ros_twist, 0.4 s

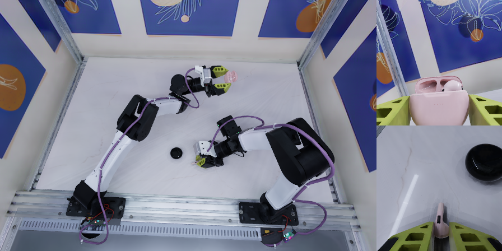R 183 -59 14, -19 76 -62, 97 24 -1, 15. L 460 -161 193, 2 -94 33, -96 -11 -26, 50. Camera -132 -38 836, 50 3 -86, 4 -100 -1

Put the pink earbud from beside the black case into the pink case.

right_twist: {linear: {x: 0.010, y: -0.015, z: 0.095}, angular: {x: -0.05, y: -0.04, z: -0.02}}
right_gripper: {position: 0.010}
left_twist: {linear: {x: -0.021, y: 0.000, z: -0.011}, angular: {x: 0.05, y: 0.03, z: -0.07}}
left_gripper: {position: 0.045}
